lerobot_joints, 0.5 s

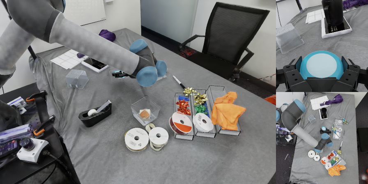R joints -211 -38 71 -63 -55 -147, 601 -39 79, -32 85 -41, 94 24 -24, 70. Camera 286 -715 599, 40 62 -68, 82 -57 -4
{"j1.pos": -210.8, "j2.pos": -37.7, "j3.pos": 71.2, "j4.pos": -63.4, "j5.pos": -55.4, "j6.pos": -146.6, "grip.pos": 82}

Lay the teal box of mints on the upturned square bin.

{"j1.pos": -210.4, "j2.pos": -42.0, "j3.pos": 76.4, "j4.pos": -61.6, "j5.pos": -55.2, "j6.pos": -119.5, "grip.pos": 35}
